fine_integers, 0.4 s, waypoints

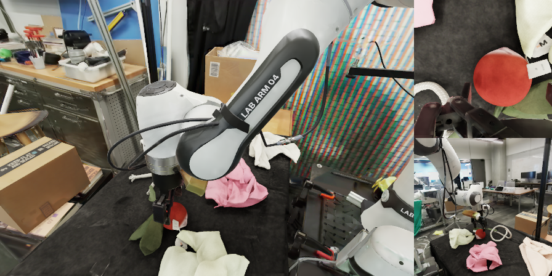R 532 287 67, 0 0 -100, -34 94 0, 84. Camera 292 545 540, 40 -72 -56, -86 -51 4
53214,28678,6744,5355,-30919,25,8360

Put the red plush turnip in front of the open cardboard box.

53386,28780,2744,5501,-30913,30,8360
